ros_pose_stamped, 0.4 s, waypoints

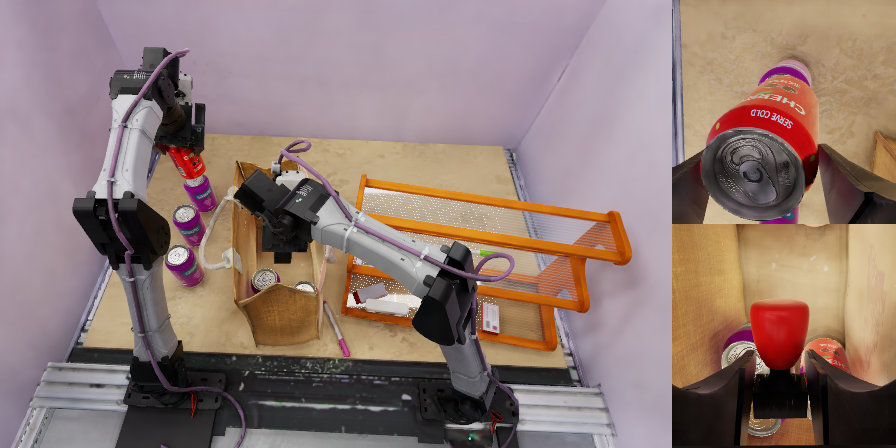R 263 97 187, 49 19 -85, 12 -98 -15, 34. L 483 358 233, 47 19 -86, 14 -98 -14, 70. Camera -127 -15 860, 55 0 -83, 4 -100 2
right_pose: {position: {x: 0.2631, y: 0.0971, z: 0.1873}, orientation: {x: -0.962, y: -0.041, z: -0.256, w: 0.088}}
right_gripper: {position: 0.0336}
left_pose: {position: {x: 0.4830, y: 0.3577, z: 0.2327}, orientation: {x: -0.964, y: -0.050, z: -0.247, w: 0.087}}
left_gripper: {position: 0.0702}

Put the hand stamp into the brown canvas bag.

right_pose: {position: {x: 0.2799, y: 0.0803, z: 0.1066}, orientation: {x: -0.978, y: -0.078, z: -0.192, w: 0.009}}
right_gripper: {position: 0.0072}
left_pose: {position: {x: 0.4876, y: 0.3565, z: 0.2021}, orientation: {x: -0.967, y: -0.055, z: -0.223, w: 0.113}}
left_gripper: {position: 0.0498}
